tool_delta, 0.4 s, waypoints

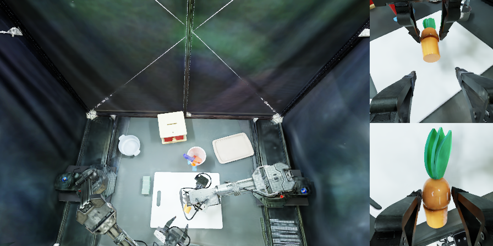R 48 1052 75, 2 100 2, 86 -1 -51, 39. L -3 1025 -14, 47 48 74, 85 0 -53, 57. Camera 1134, 2 90 44, 100 -2 0

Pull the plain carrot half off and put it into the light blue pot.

R500500500500500500461 L503495569502500501499
